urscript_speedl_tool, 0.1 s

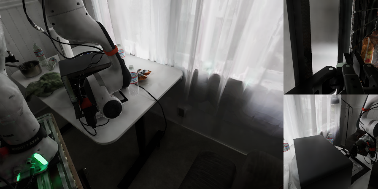R -267 545 687, -40 46 79, -21 -89 41, 10. Camera 627, -4 62 78, 100 7 0

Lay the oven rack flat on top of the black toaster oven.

speedl(in_tool([0.001, -0.013, -0.032, -0.06, -0.02, -0.01]), a=5)
rq_move(255)
